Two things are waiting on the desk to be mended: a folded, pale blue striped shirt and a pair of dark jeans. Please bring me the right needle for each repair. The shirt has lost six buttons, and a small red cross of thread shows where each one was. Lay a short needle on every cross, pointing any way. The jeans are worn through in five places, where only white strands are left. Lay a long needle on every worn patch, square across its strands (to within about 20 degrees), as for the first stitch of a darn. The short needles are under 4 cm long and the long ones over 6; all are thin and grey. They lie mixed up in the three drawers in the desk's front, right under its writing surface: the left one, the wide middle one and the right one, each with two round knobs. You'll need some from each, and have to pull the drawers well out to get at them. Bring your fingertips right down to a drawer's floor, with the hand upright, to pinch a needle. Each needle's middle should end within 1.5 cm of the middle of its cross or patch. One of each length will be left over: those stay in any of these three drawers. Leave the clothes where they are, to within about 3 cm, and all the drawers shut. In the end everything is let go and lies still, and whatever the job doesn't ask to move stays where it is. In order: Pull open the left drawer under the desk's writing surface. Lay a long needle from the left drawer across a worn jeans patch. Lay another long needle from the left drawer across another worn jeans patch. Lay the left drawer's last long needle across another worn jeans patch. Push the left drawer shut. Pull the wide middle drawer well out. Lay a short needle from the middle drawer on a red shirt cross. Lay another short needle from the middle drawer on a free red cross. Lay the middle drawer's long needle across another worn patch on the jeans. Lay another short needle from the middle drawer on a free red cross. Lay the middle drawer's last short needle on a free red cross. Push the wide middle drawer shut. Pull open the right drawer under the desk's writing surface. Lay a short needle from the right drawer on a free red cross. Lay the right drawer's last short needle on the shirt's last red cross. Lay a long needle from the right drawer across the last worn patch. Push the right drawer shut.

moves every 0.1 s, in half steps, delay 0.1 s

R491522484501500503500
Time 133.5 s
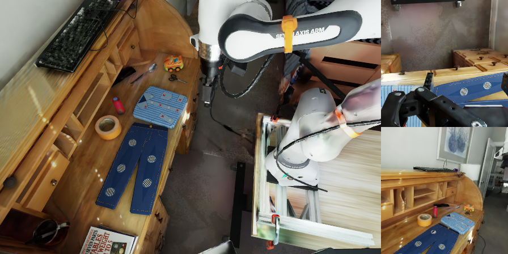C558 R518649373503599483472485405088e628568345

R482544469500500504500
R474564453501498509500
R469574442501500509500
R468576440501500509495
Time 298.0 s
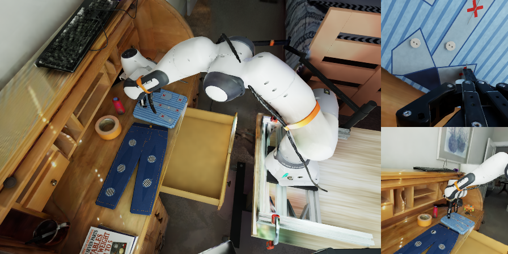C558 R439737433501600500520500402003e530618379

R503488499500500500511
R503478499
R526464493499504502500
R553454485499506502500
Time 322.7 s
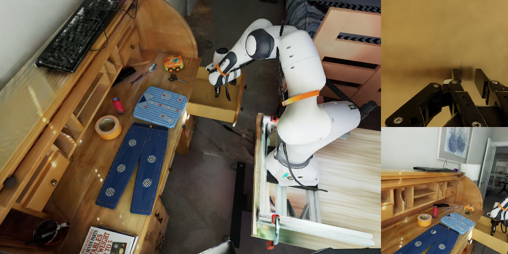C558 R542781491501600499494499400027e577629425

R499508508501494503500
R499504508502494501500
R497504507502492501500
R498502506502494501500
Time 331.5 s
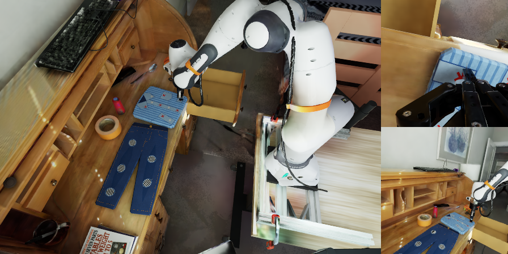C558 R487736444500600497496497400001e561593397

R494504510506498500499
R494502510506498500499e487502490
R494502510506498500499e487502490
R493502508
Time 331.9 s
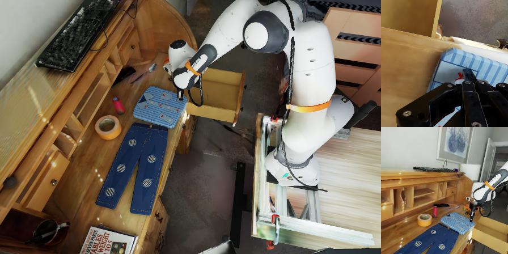C558 R487736445501600498497498400001e560594397

R492502503
R495500502
hold
hold
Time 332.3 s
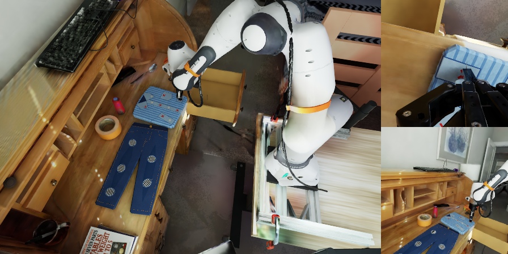C558 R486736445500600500497500400001e559594396

hold
hold
hold
hold
R499502497500502500514
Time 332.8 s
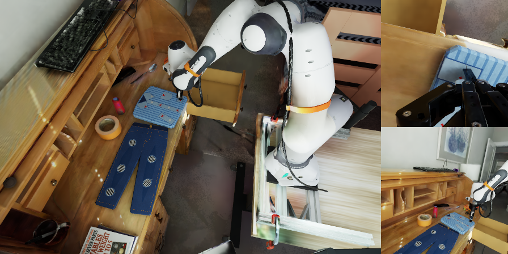C558 R486736446500600500497500400001e559594396

R499502497500502500514
R499490497500502500511
R501478498
R525466501497500503500
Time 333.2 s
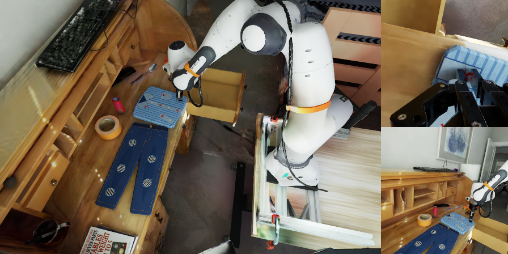C558 R486736446500600500497500400015e559594396

R551456501494500504500
R582460500493498506500
R605468497491496507500
R612482500493496508500
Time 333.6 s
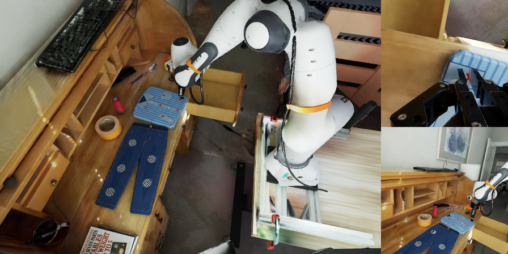C558 R492733448498600498495498400015e563591397

R611494501493494508500
R602506508495494507500
R591514515495494507500
R578522525496494505500
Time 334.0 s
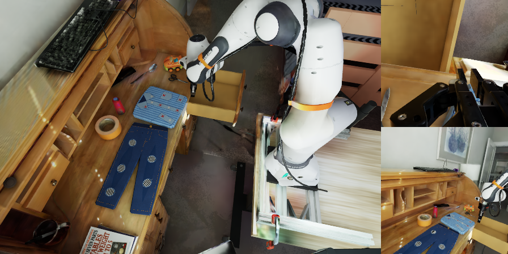C558 R506736453495600496494495400015e570589399

R567528533498494506500
R555538541499494504504
R551546546499494504500
R546554553499494504505
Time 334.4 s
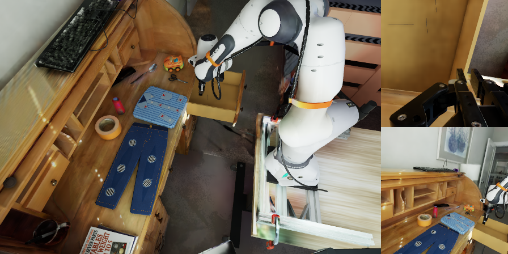C558 R516740459494600495495495400019e574591403

R544556558501494503500
R539564559
R536570555
R527580545503494499500
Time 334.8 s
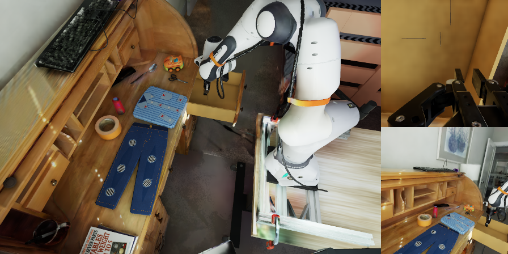C558 R522749466494600495494495400021e574598409

R521588539503494497500e482570540
R511594526504494495500
R503596519505492493500
R497596512505492493500
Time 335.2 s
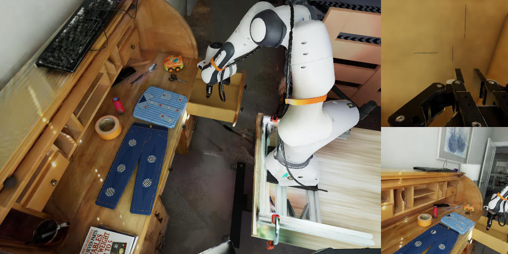C558 R526761470496600496494496400021e572607414

R494590509507494494500
R496570509507496494500
R498558510504496495500
R497546512504498495500
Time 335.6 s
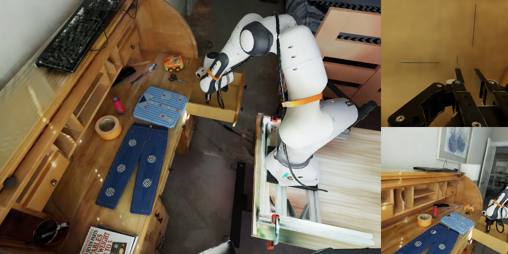C558 R526772470498600498496498400021e567615416

R497538512
R500534511
R499530508
R500524506
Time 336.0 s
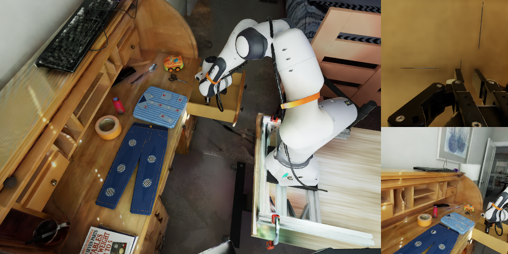C558 R525779471500600499496499400021e565621417

R500520506
R500518506
R500516506
R500514506
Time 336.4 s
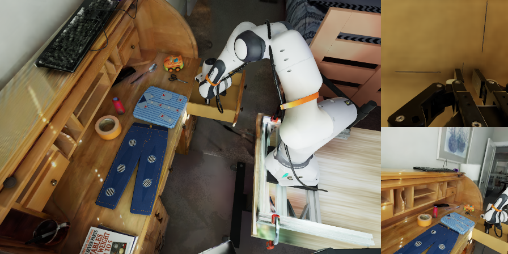C558 R525782471500600499496499400021e564623418

R500512506
R500510504
R500508504
R501508503
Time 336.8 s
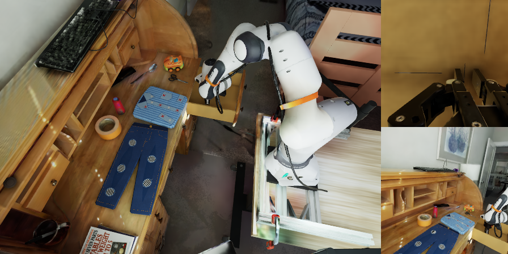C558 R525782471499600499496499400020e564624418

R501508503
R501508503
R501508503
R501508503
R502508501
R502508501
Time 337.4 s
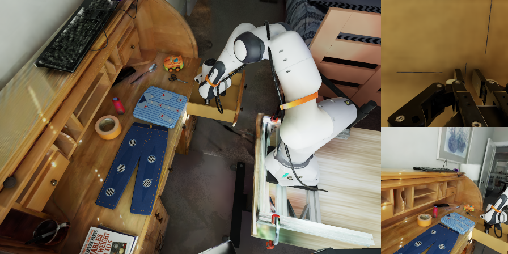C558 R525782471500600499496499400020e564624418

R502508501
R502508501
R503508499
R503508499
R503508499
R503508499500500500479
R503506499500500500479
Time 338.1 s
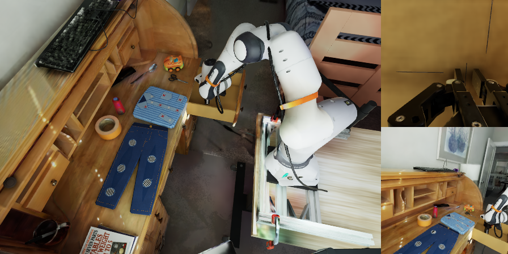C558 R525782472500600500496500400017e564625418

R503504497500500500483
R505504498500500500493
R505496498
R505498498
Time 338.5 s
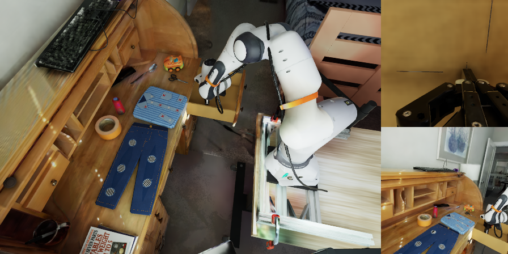C558 R525782472500600500496500400001e564623418

R503482497
R503468497
R503424497
R504378495
R505338493
R511356483
R516346470494500498499
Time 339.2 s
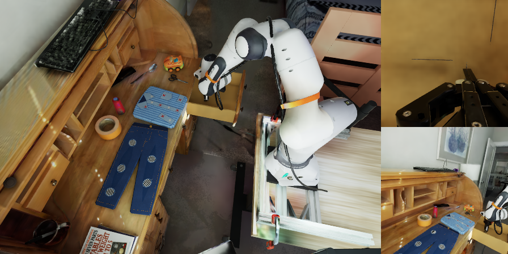C558 R523770476499600503497503400001e565616416

R519342462493500497499
R520330461491500496499
R522360461491500496499
R523398459490502498499
